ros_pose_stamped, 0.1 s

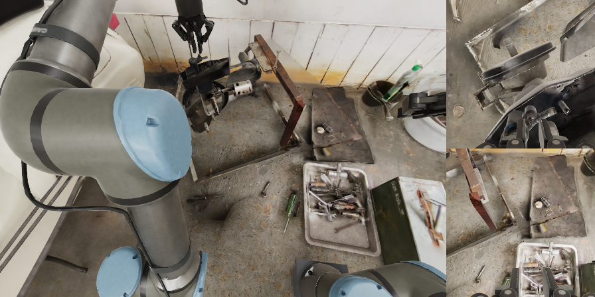R 372 -344 611, 47 0 -88, -1 -100 0, 26. L 674 181 551, 0 0 -100, -7 -100 0, 16. Camera 73 1 943, 48 11 -87, 11 -99 -6
right_pose: {position: {x: 0.3715, y: -0.3443, z: 0.6107}, orientation: {x: 0.970, y: -0.003, z: 0.243, w: 0.001}}
right_gripper: {position: 0.0256}
left_pose: {position: {x: 0.6737, y: 0.1811, z: 0.5510}, orientation: {x: -0.999, y: 0.035, z: 0.001, w: 0.001}}
left_gripper: {position: 0.0162}

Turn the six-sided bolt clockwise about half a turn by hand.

right_gripper: {position: 0.0260}
left_pose: {position: {x: 0.6769, y: 0.1814, z: 0.5344}, orientation: {x: -0.999, y: 0.040, z: 0.001, w: 0.001}}
left_gripper: {position: 0.0156}
